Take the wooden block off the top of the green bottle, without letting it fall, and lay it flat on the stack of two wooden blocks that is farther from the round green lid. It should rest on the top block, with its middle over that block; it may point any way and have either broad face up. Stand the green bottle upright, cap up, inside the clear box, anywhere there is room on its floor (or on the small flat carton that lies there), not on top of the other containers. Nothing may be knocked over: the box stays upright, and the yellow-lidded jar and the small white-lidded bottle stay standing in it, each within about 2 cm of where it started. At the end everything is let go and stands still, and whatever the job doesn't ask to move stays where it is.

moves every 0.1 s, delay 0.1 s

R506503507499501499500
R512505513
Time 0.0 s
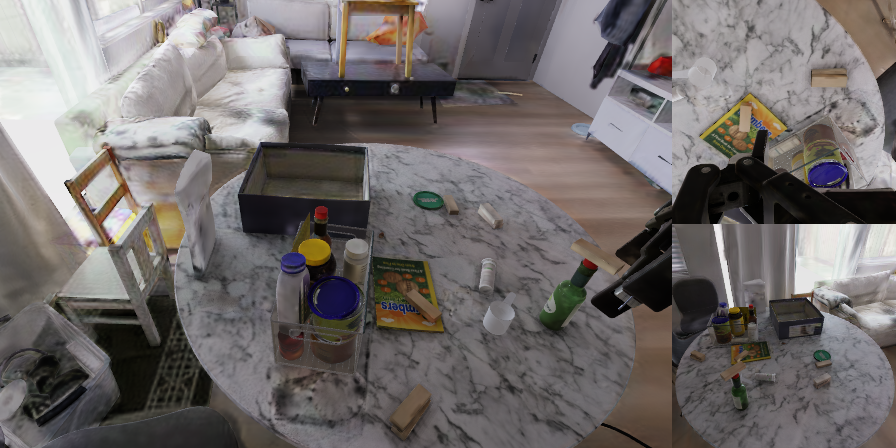C539 R570564312481597516431499428088e672488223

R521509524497502497492
R529512533496503496492
R530512534496502495494
R532513535496502495494
R532511536496502495494
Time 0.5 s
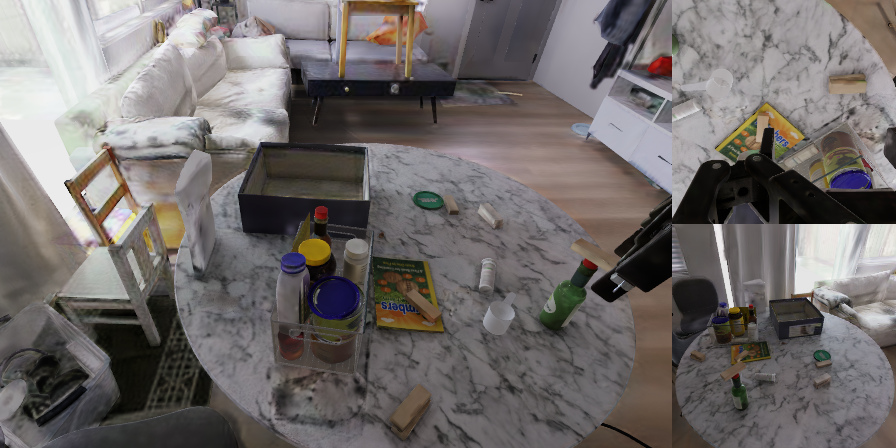C539 R578568321485598513427498431079e669486225

R531510538496502495495
R532509540496502494494
R532509541495502494494
R532510540495502494494
R533510540495502494494
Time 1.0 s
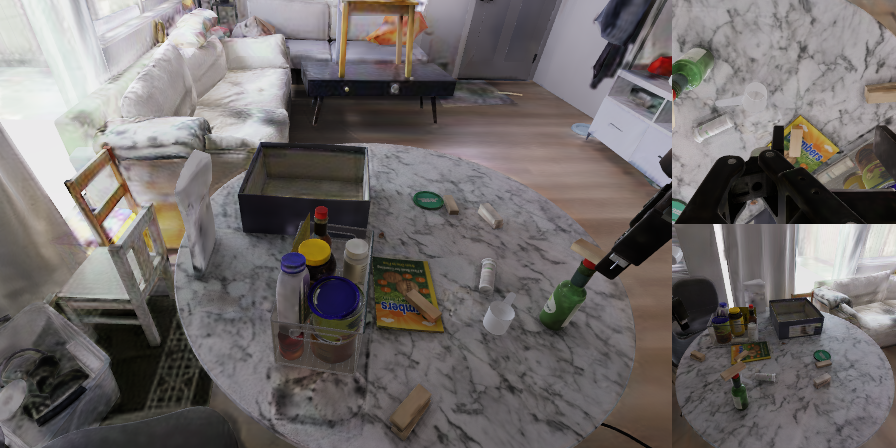C539 R589574333489599509424498435068e663483231

R534510540495502494494
R533510539494502493495
R533511539494502493494
R533512540494502493494
R533513540494502494500
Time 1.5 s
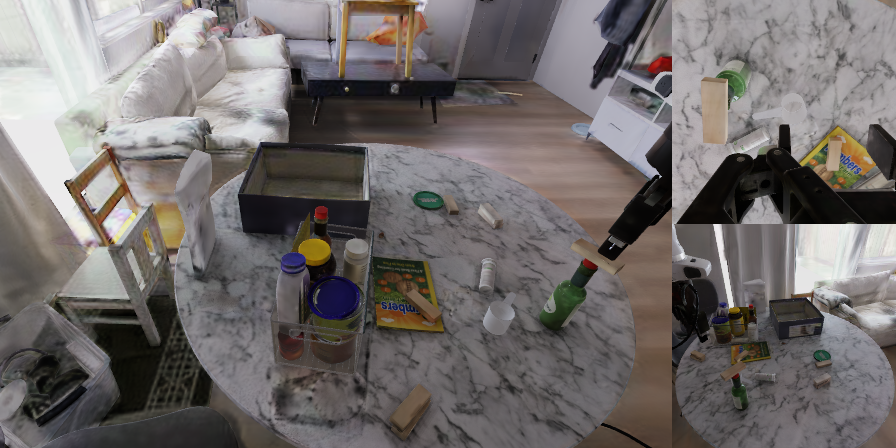C539 R601579346495600504421499438055e657479241

R531514538495501495500
R528513534497499496500
R524511529498499497500
R520508525
R516506523
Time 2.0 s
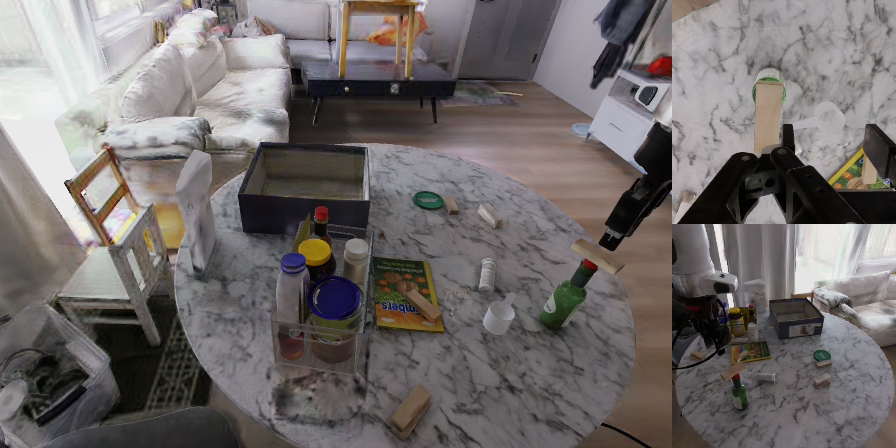C539 R610585356499600499420498440055e651478250

R511502518
R510502516
R509502515
R509502515
R510502515
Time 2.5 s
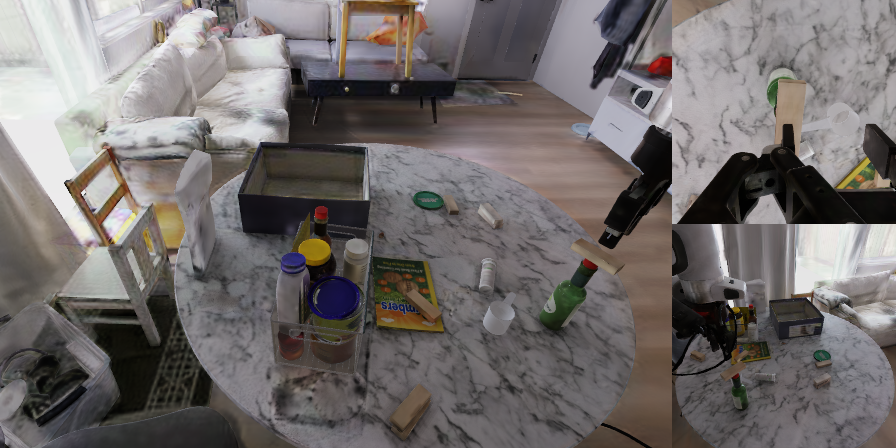C539 R612587359499600498420499440055e650478254

R510502515
R510503516
R508502514
R506500512
R504499510
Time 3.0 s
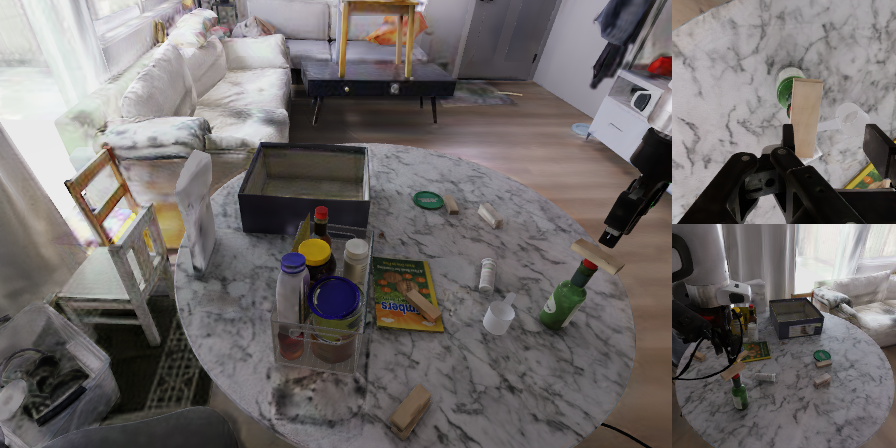C539 R614588361500600499420499440055e649478256

R503497509
R503497508
R503497508
R503498507
R503499505
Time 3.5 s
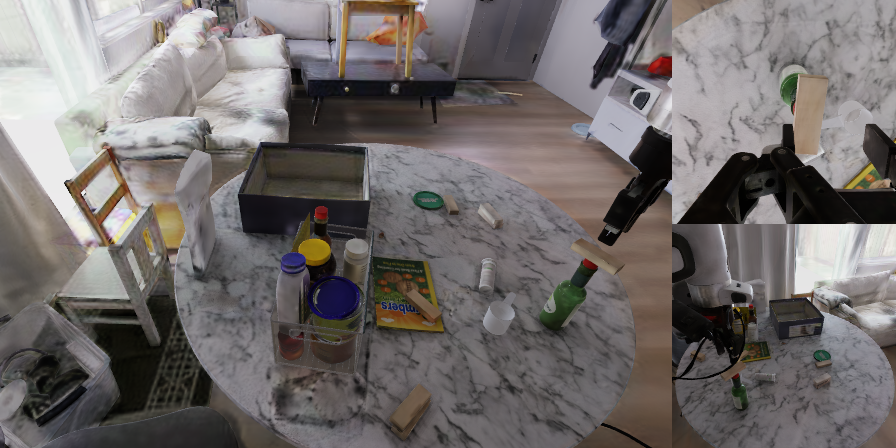C539 R615588363499600499420499439055e649478256

R502500503
hold
hold
hold
hold
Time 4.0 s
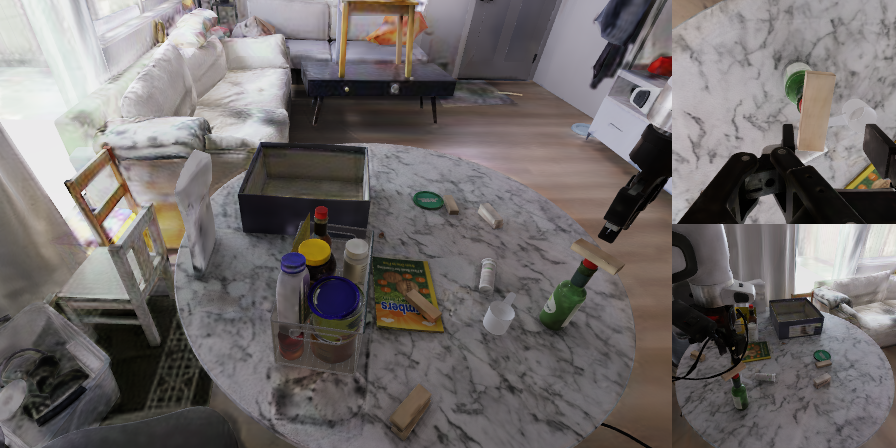C539 R615588364500600500421500439055e648478258

hold
R499508499500501500500
R499517499500503500500
R499524499500504500500
R500527498500505500500
R499526497500505500500
R499521496500505501500
R498515496500505501500
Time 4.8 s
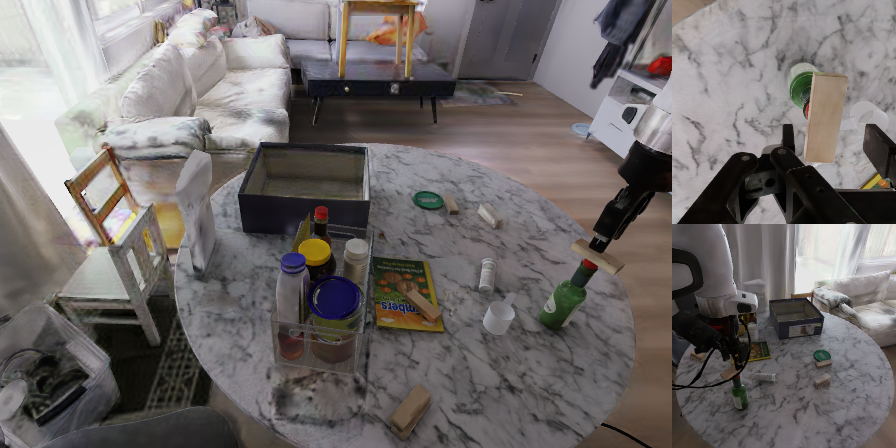C539 R616596365501600500420501440055e646478261

R498512495500505501500
R498511495500505502500
R498511495500505502500
R498512494499505502500
R497511494499505502500
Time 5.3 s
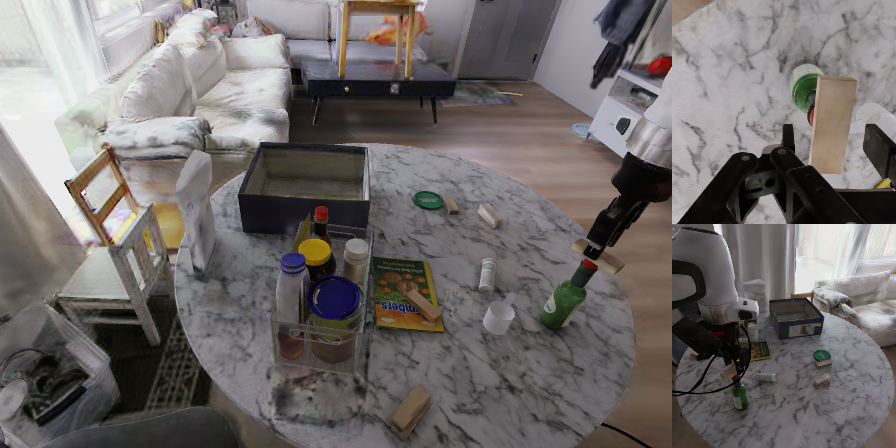C539 R616599365501600501419501442055e645478263

R497509494499505502500
R496506495500504502500
R496504494500504502500
R496503494500504502500
R496502494499504502500
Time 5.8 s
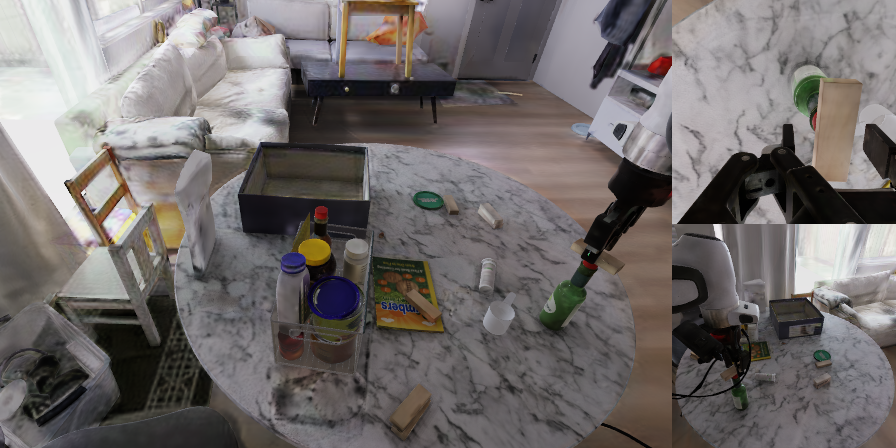C539 R616601365502600500418502443055e644479264

R497502494499504502500
R497502494500503502500
R498501495
R498500496
R498498497
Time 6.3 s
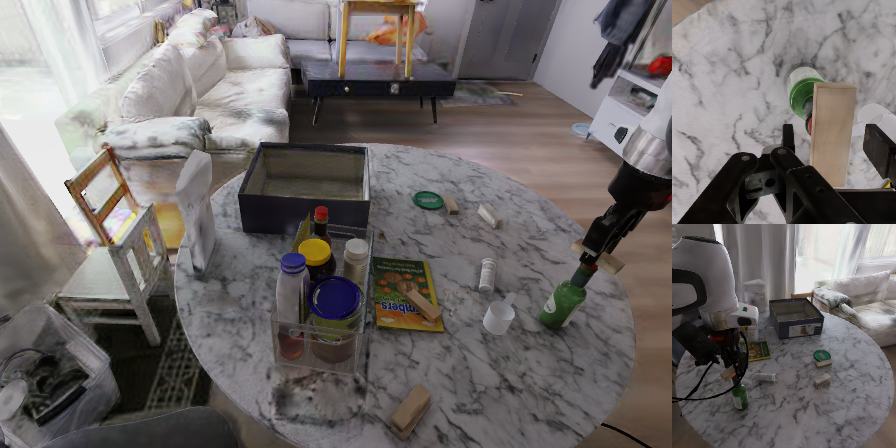C539 R616602364500600500416500446055e644479264

R498497498
R499496499
R499497499
R499499499
hold
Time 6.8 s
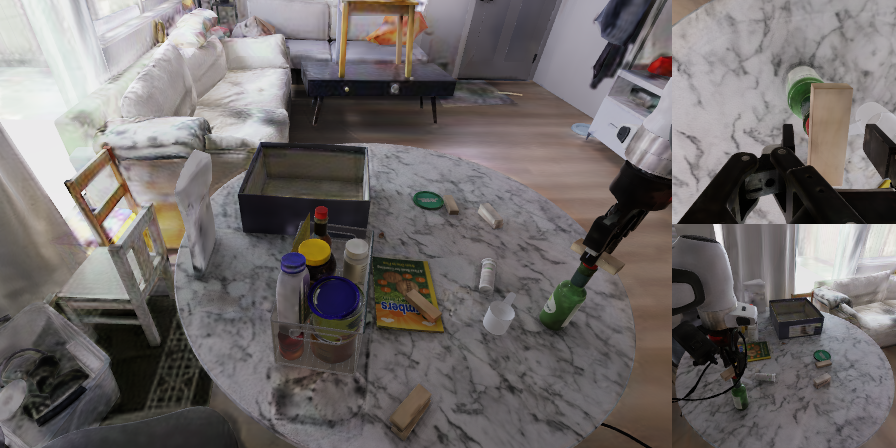C539 R615601364499600501416500446055e645478263

hold
hold
hold
hold
R500500501499500500460
R500500501499500500460
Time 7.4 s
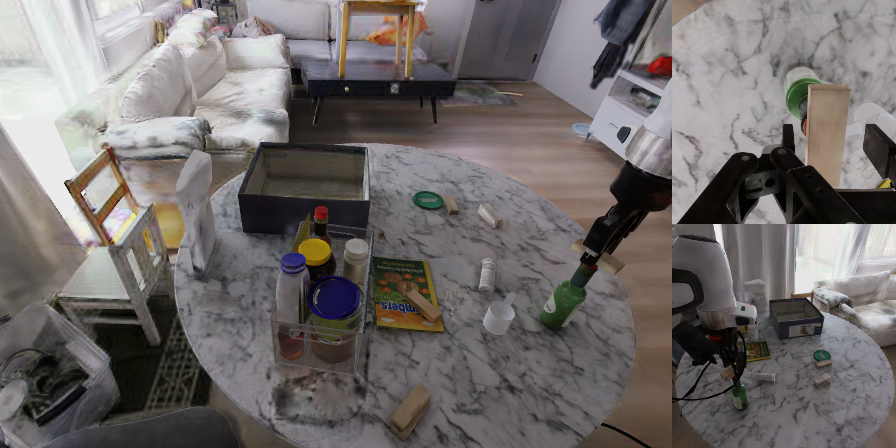C539 R615601364499600500416500446052e645478263

R500500501499500500460
R501500501499500500460
R501500501499500499468
R501500501499499499475
R501500501499499499476
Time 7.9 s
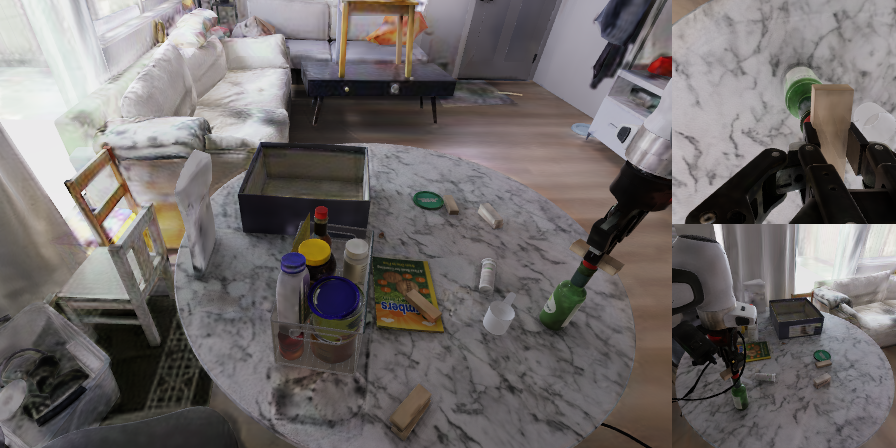C539 R615601364499600500416500446025e645478263

R501500501499500499476
hold
hold
hold
hold
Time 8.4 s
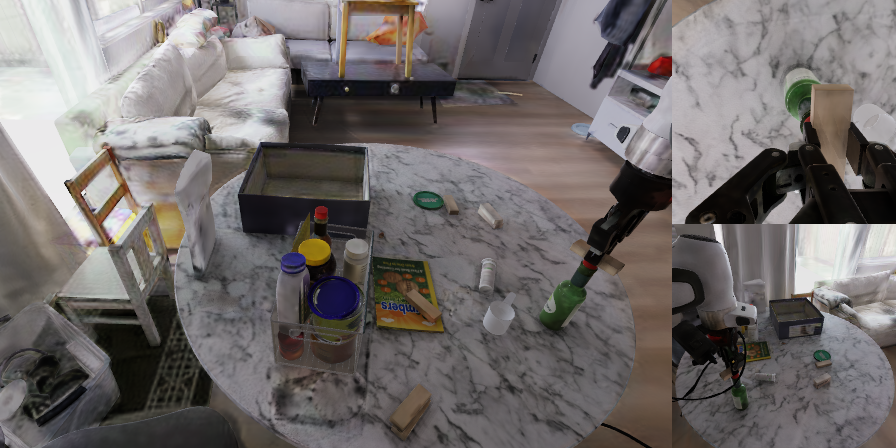C539 R615601363500600500416499446025e645478263

hold
hold
hold
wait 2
R500488499
R499476499
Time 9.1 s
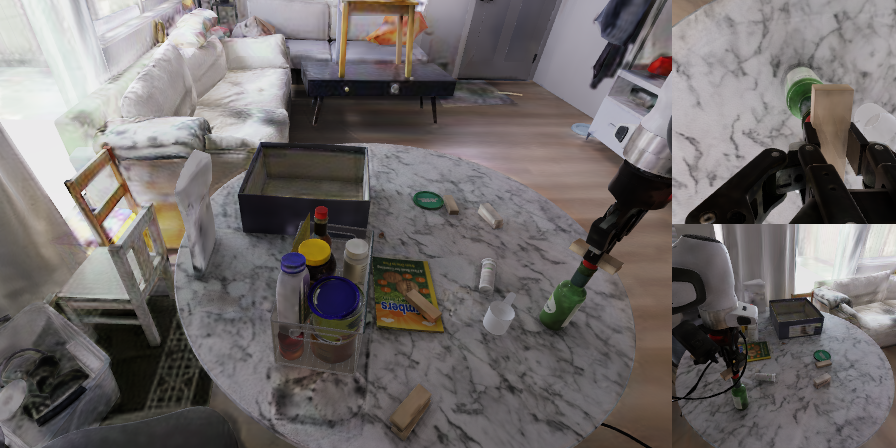C539 R615601364500600499416499446025e644478263

R487471492
R475470484
R470474479
R465484474
R464493473
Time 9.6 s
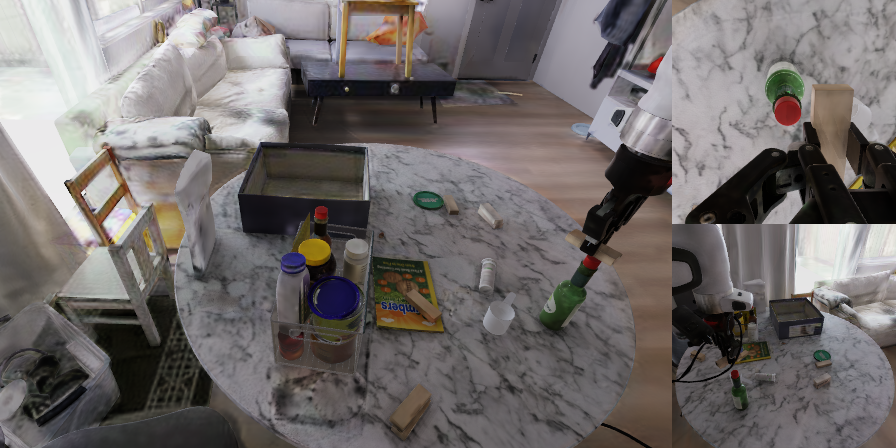C539 R606593360500600498416499445025e645478260

R463501471
R473503476
R473506475502499501490
R471508476502497501490
R466510474502496502490
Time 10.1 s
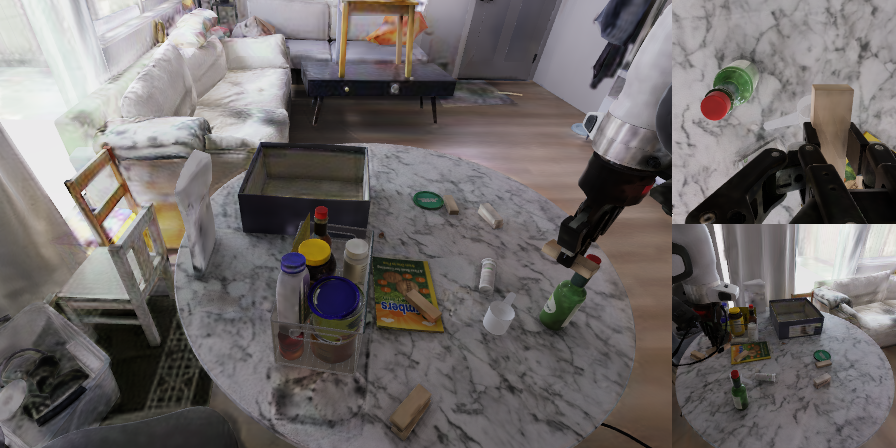C539 R594594352502600497417500444025e644478258

R472508479503497502490
R470511479503496503490
R468513480502496503490
R463516477502494503490
R469515482502496503490
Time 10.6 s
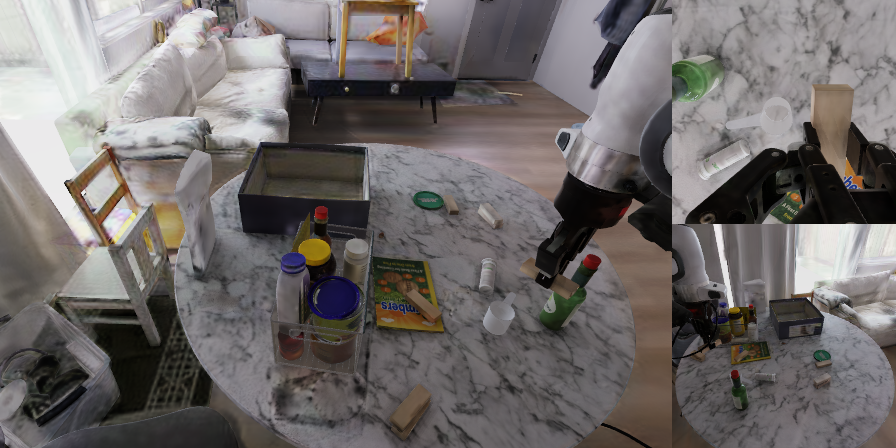C539 R582598344502600498422501437025e642478258

R467516482502496503490
R466518481501495503490
R462519479501495503490
R469516483501496503490
R467516482501496503490
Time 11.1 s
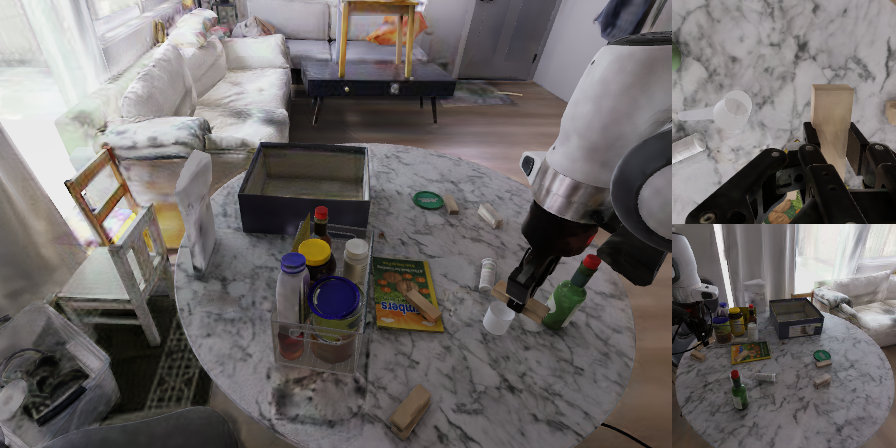C539 R570603337502600499428501431025e638478260

R465516482501495503490
R460517480501495503490
R466514484501496503490
R464515485501496503490
R463515485500495503490
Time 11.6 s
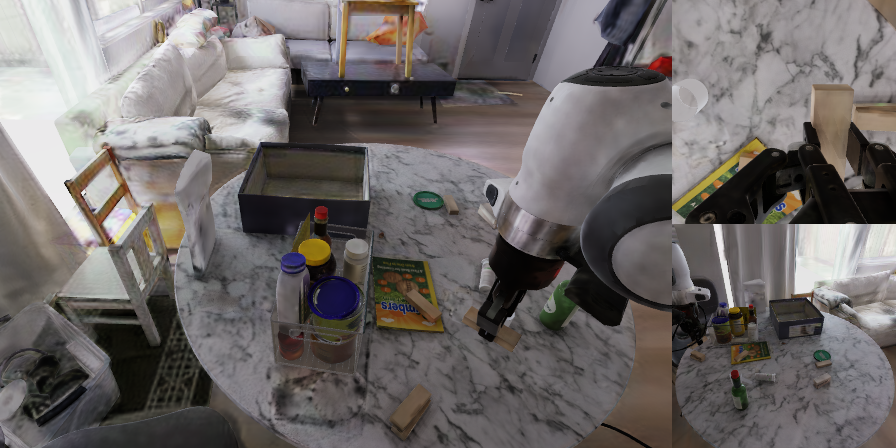C539 R560608330502600499433501425025e633479262

R459517483500494503490
R465514486500496503490
R466520487500497503490
R467525487501498503490
R465531486
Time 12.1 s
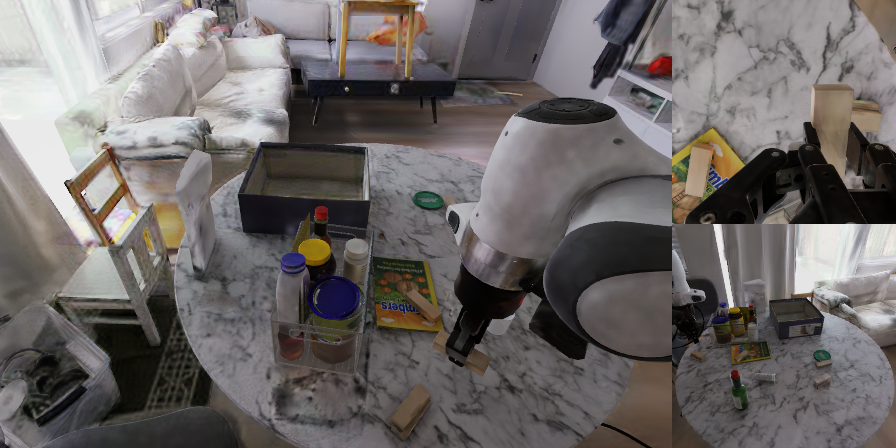C539 R548614323502600499440500420025e626482266

R472526489
R475530492
R478531495
R480531497
R484530498
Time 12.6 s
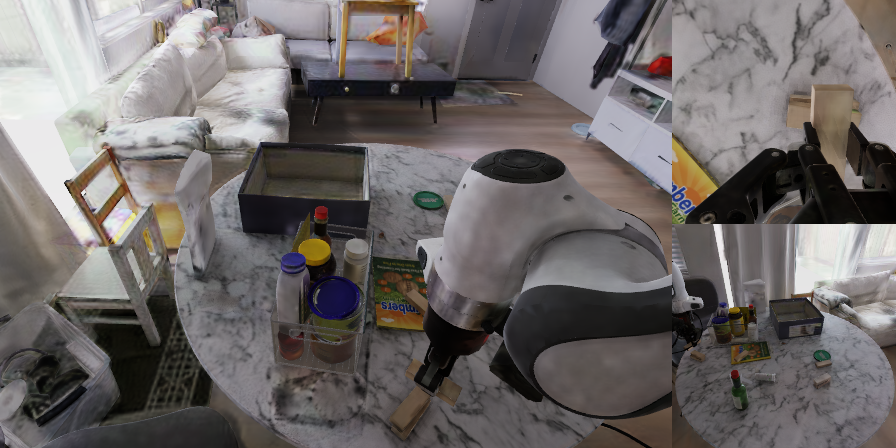C539 R540625318501600498440499420025e618485271

R487527500
R490523502
R492516503
R494513503
R495510503
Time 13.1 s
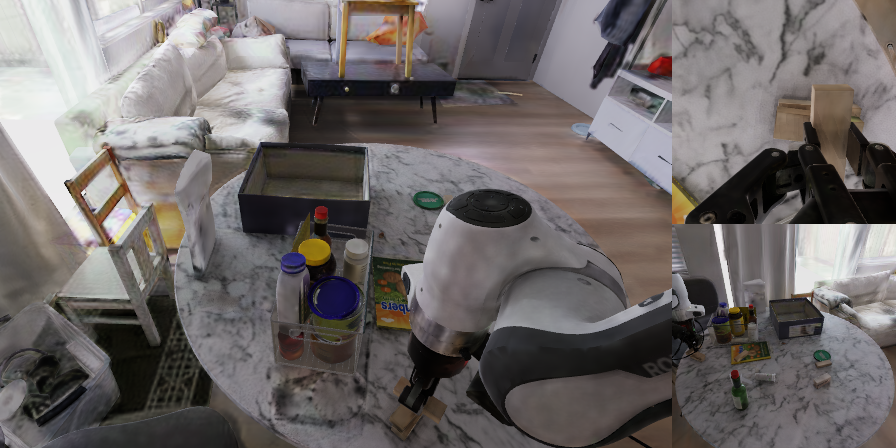C539 R538634317501600498440499420025e612489275

R495509503
R496509503
R496510503
R496509503
R496507503
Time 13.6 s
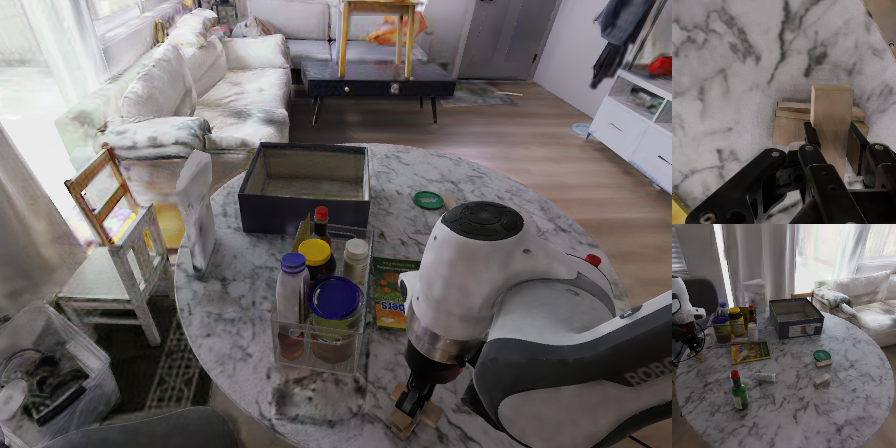C539 R537637317501600498440499420025e610490277

R496504503
R497501503
R497500503
R497499503
R499500503
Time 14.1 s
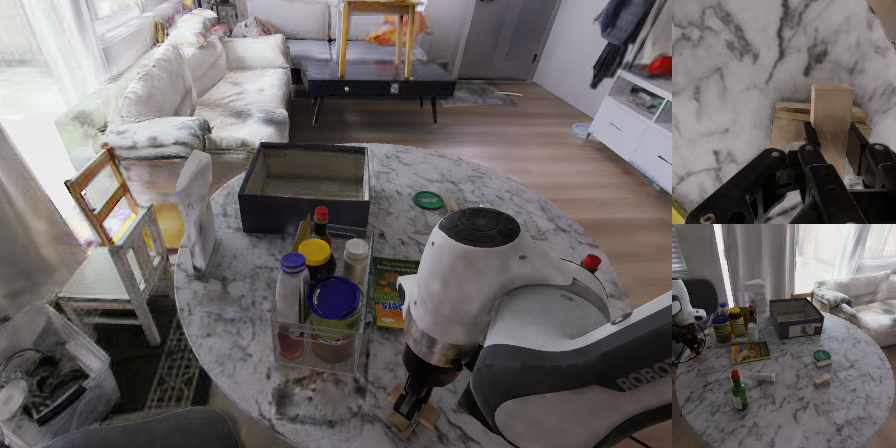C539 R536638317500600499440499420025e609491277

hold
R502501501
R503501500
R503500499
R502500499
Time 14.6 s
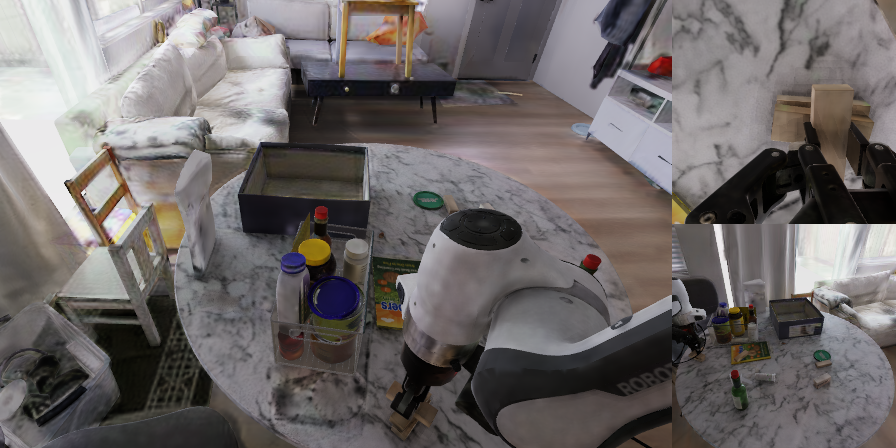C539 R536639318499600500440500420025e608491277

R502499499
hold
hold
hold
hold
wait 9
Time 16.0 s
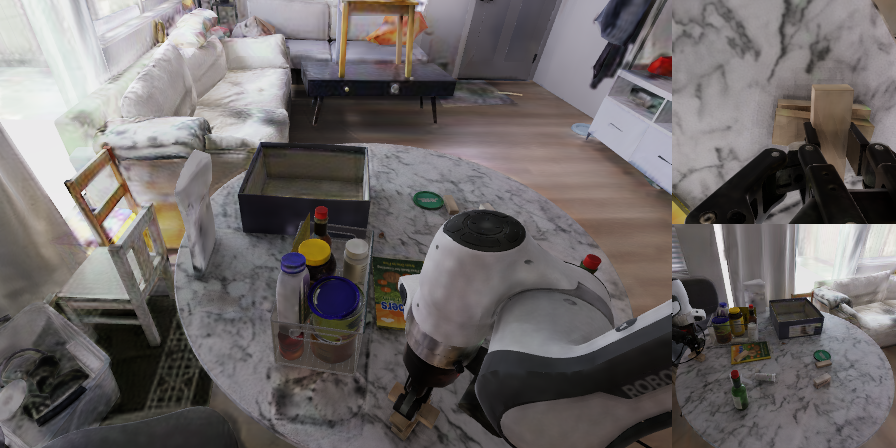C539 R537638318499600500440500420025e609491277

hold
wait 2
R500500500499500499517
R500500500499500499517
R500500500499499499517
R500500500499499499510
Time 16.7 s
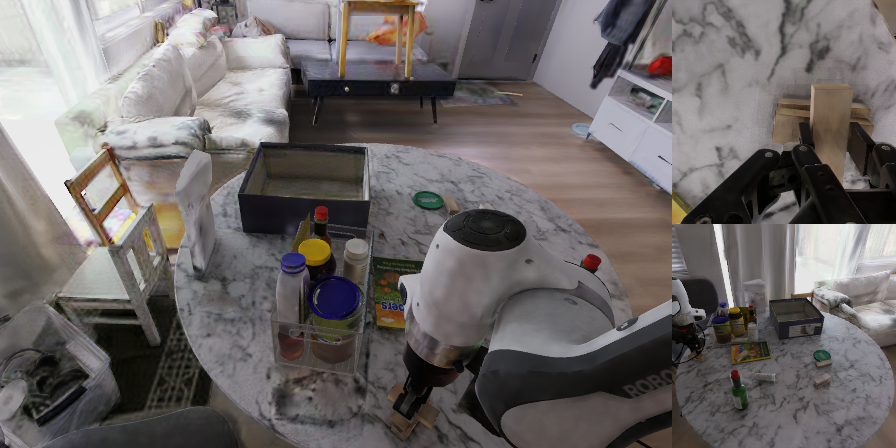C539 R537638318499600500440500420041e609491277

hold
hold
hold
hold
R498499501
